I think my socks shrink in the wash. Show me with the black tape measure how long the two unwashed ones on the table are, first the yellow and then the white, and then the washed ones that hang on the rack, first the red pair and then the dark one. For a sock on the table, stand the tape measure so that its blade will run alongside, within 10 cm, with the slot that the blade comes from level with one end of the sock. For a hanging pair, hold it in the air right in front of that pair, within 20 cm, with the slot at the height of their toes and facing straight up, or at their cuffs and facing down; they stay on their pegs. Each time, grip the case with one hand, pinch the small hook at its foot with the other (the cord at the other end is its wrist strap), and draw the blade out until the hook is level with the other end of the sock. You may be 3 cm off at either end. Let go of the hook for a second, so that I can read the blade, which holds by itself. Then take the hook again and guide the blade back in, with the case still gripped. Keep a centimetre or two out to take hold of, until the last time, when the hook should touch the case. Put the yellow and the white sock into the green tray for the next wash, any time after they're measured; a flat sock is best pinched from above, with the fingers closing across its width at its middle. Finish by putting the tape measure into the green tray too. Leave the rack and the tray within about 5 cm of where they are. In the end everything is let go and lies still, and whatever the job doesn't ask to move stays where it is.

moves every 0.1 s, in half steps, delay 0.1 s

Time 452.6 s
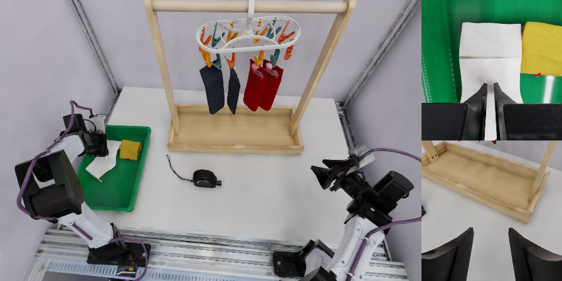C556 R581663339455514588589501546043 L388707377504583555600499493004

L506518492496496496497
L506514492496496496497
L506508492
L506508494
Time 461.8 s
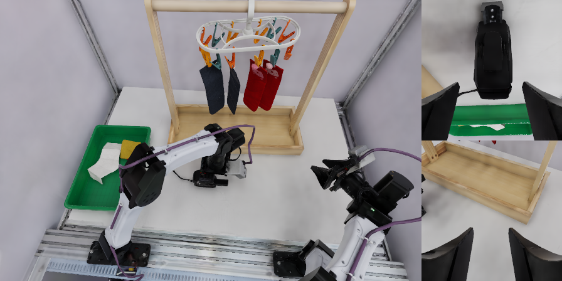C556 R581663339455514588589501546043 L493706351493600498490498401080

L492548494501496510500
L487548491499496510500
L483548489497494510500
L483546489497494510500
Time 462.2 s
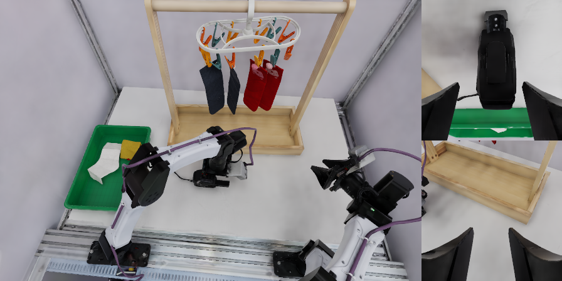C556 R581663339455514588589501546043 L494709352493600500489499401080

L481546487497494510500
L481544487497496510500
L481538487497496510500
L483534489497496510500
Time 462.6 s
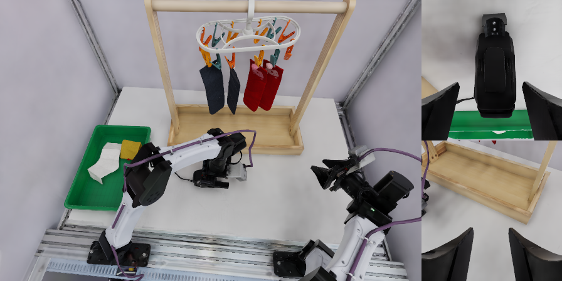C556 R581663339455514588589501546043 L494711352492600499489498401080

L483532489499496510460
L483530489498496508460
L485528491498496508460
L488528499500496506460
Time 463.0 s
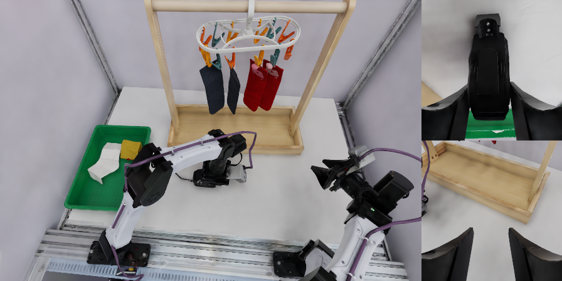C556 R581663339455514588589501546043 L493712350490599498490497401044

L490528499500496506460
L490528497498496504460
L490528497
L490528497
L490528497
L490528497
L490528497
L490528497
L490528497
L490528497
L481516491494496508490
L475506483493496512490
L475484483493496512490
L475460483491496511490
L491436490494496502490
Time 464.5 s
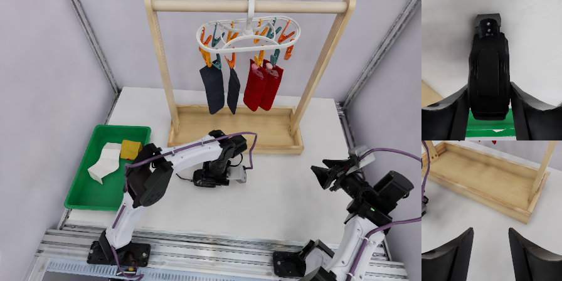C556 R581663339455514588589501546043 L493712350489599498490497401044

L504410498498494494490
L529402513507490478490
L545406522510488465490
L547418522512484455490
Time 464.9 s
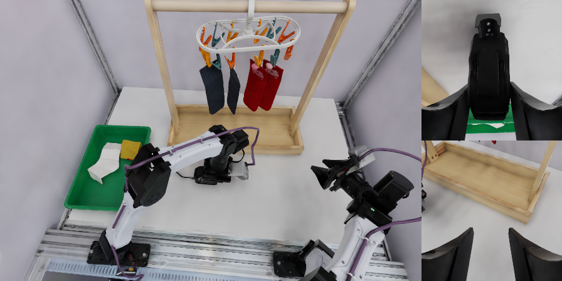C556 R581663339455514588589501546043 L495706351491600498490497401044

L553418525515480447490
L558414533519478439490
L560414533521478435490
L560420531518478433490
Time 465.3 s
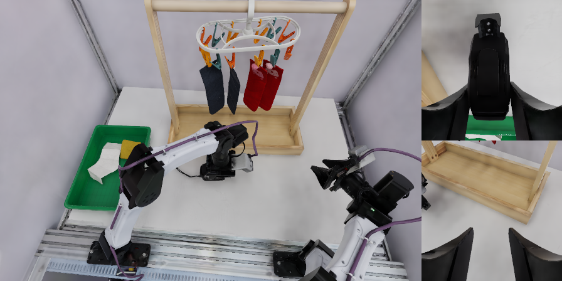C556 R581663339455514588589501546043 L501703353509600502497502400044

L564426531518478433490
L570424534518480429490
L576418538520480427490
R504496508500504500500 L580410542522480423490
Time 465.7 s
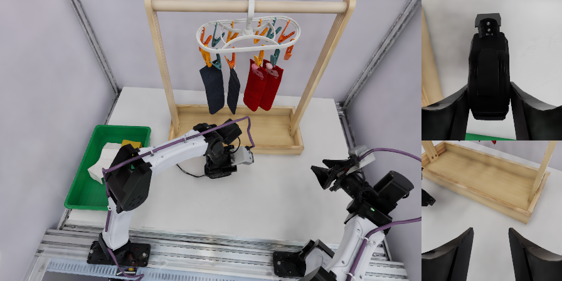C556 R581663339455514588589501546043 L505701355528596508507506400044

R511492513500510500500 L585402546524480421490
R501490526502512500500 L587396547526480419490
R492492532502514500500 L587390549528482416490
R464494542504512502500 L589384551530482416490
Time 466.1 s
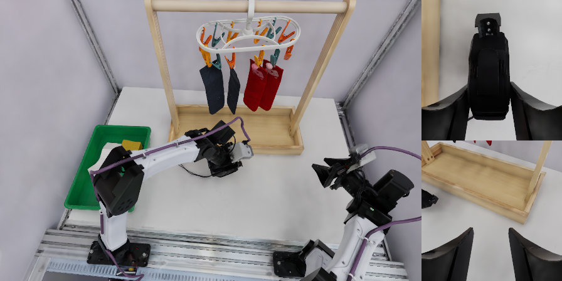C556 R581662341457514589590501543043 L510701357547587516519507402044

R474498533504512504500 L577382546526488429490
R466498538504512504500 L579374550528488428490
R489496529504514504500 L568374544527492438490
R472494538504512504500 L566372543529490434490
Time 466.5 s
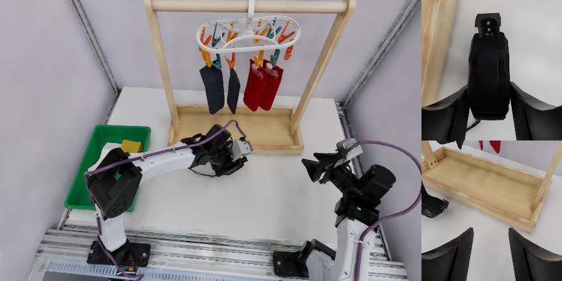C556 R574662346457513589590500544043 L515701359560576523528507404044

R456494542506508506500 L566370543528490430490
R466496536506508504500 L560372539529492436490
R485498525504510504500 L554370537527496444490
R515500515502516502500 L550366535526500453490
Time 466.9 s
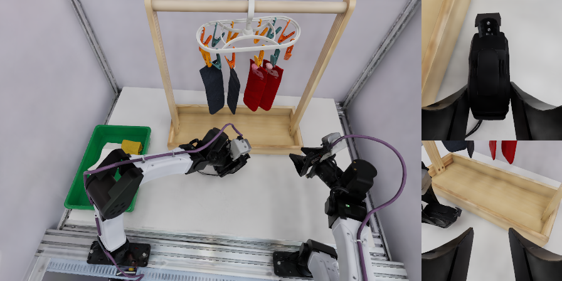C556 R565661349454511588589500546043 L518702361567568529535506406044

R511498513504514502500 L548366534526500455490
R477500523504504504500 L552366533527498446490
R448500533504500504500 L556366535529494438490
R436500535504496506500 L556370535531494438490
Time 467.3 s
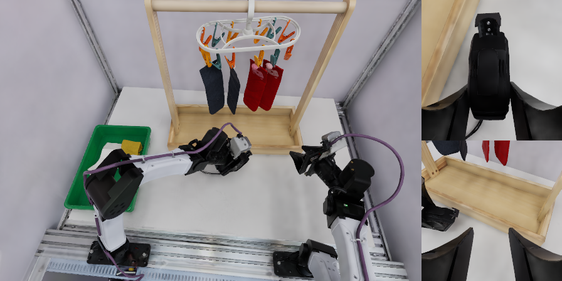C556 R564660351456510589590500544043 L520699362571563532537505407044

R438502539502498506500 L556378535531492436490
R450496541504502506500 L556380535531492438490
R456492538506504504500 L556382535529492438490
R462484536508504504500 L556388533529492442490
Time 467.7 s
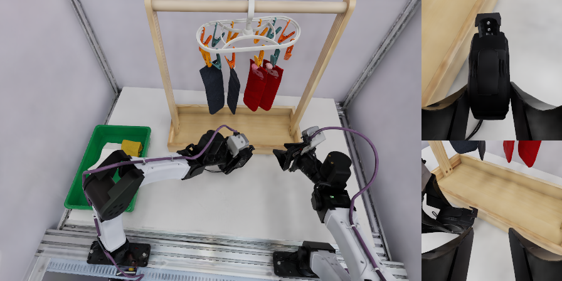C556 R552665356450513585586504550043 L523696364578549538542503409044

R474476535510506503500 L554400529527492444490
R480472535510506503500 L548414528525492451490
R486466531512504503500 L539430524522492457490
R489460529512504503500 L537438520520492463490
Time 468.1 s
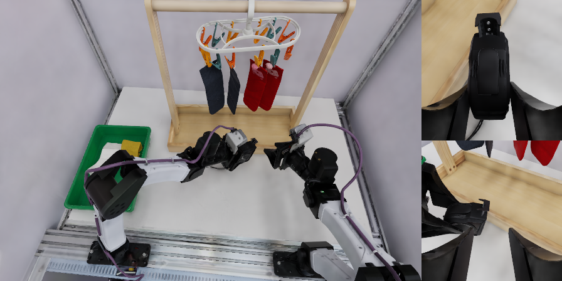C556 R546668359448515584586506551043 L526692366583536543546500411044

R493460526512504503500 L537438516520494463490
R491464526512504501500 L537438516520494463490
R491466522512504501500 L535436516520494465490
R493468520510504501500 L533438516520496469490
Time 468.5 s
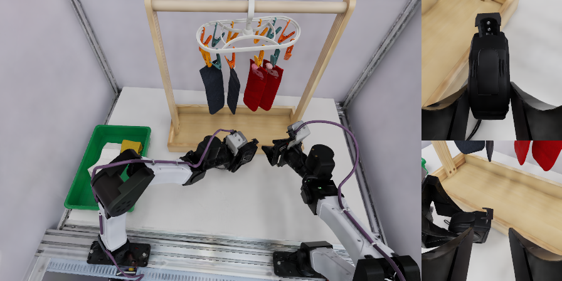C556 R545667361448515584585505552043 L528694366584531545548498412044

R495468520510504503500 L531438516520496469490
R497466518512504503500 L529434514520496471490
R499468516510504503500 L525432515521496473490
R499468512510504503500 L523430513519498475490
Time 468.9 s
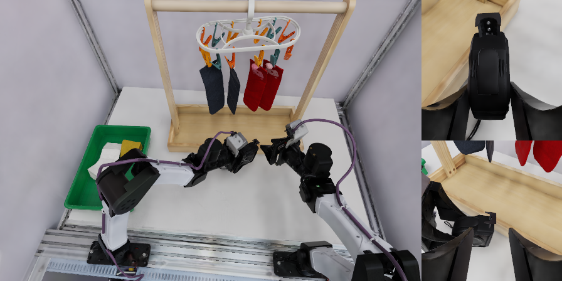C556 R544667362448515584585505552043 L529696367584529546549497413044

R499466512510504501500 L523428513519498475490
R499468512510504501500 L523428513519498475490
R499466512510504501500 L523428513519498475490
R501472510510502501500 L521430513519498475490
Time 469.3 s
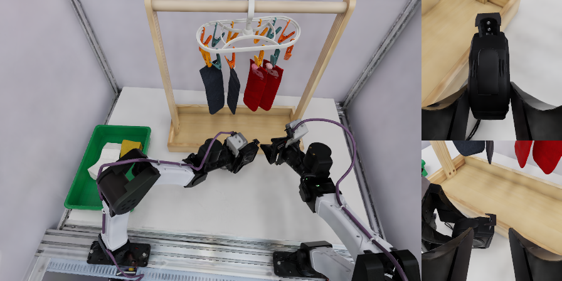C556 R544666363449514585586505551043 L530695367584528547550497413044

R500480508506502502500 L519436513517500477490
R500490504 L515444511515500481490
R500496502 L511454511513500485490
L509464510509500489490
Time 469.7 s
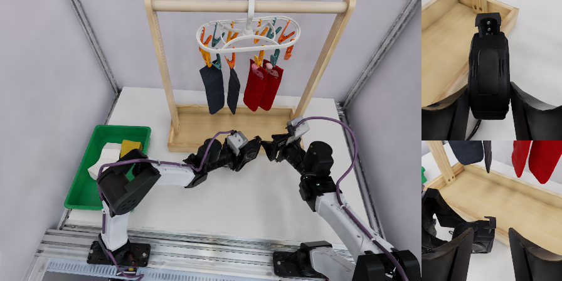C556 R544663364449511586586504550043 L531691367585521548549498413044

L506474506508500492490
L504482504504500496490
L502488504
L502494502
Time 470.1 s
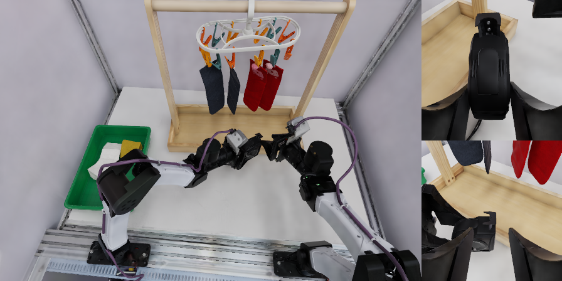C556 R544663364450511586586504550043 L532688368586516549549498413044

L502496502
L502496502
L502496502
L502496502
L502496502
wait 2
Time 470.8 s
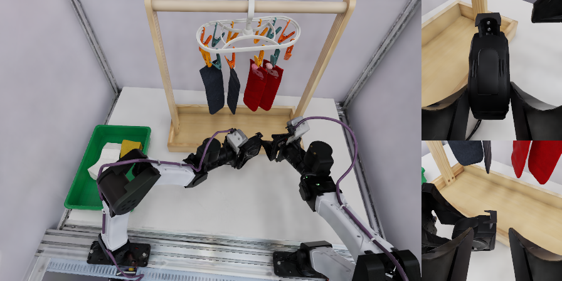C556 R544663364450511586586504550043 L532687368586515549549499413044

hold
L498504498
L498504498
hold
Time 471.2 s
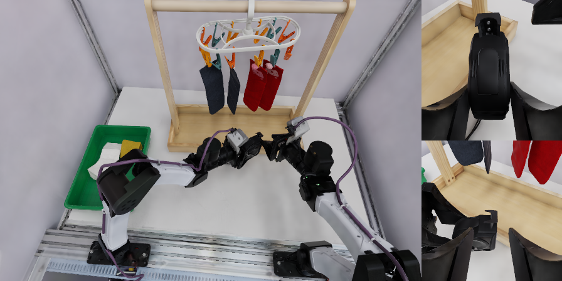C556 R544663364450511586586504550043 L533687368586516549549499413044

hold
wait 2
R500500506502502500500
R499496510
R493494522504502502500
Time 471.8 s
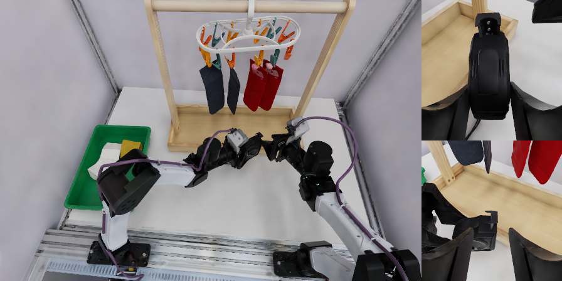C556 R544664364449511585586504551043 L532687368586516548549498413044

R490488531506504502500
R484486541508504502500
R482486541508504502500
R490484533510504501500
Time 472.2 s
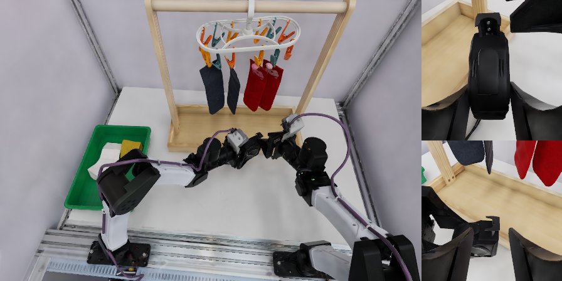C556 R541665368449512585586505551043 L532687368586516548549498413044

R493488526508504502500
R497492522508504502500
R495494522508504502500
R497498518506502502500
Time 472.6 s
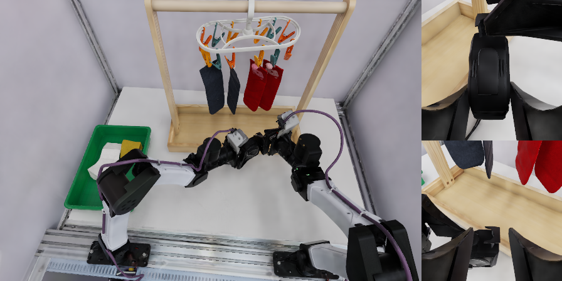C556 R539666371449512585586504551043 L532687368586516548549498413044

R499500512
R501500510504504502500
R500496508
R500502506
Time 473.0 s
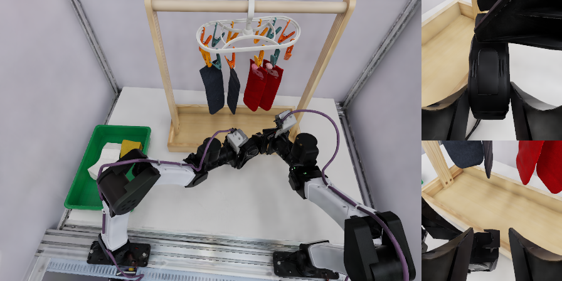C556 R538668373448512585586504551043 L532687368586516548549498413044

R502502506
R504502506
R504500504
R504500502
